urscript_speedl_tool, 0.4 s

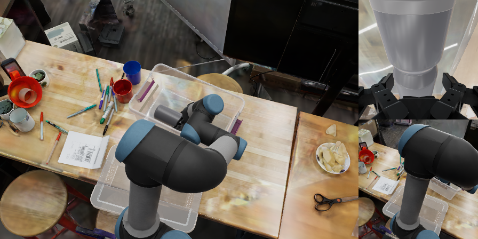R -4 1218 660, -44 87 23, -47 0 -88, 81. Camera 1270, 0 88 48, 100 0 0

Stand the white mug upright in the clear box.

speedl(in_tool([-0.086, -0.001, -0.197, -0.01, 0.34, 0.01]), a=5)
rq_move(13)
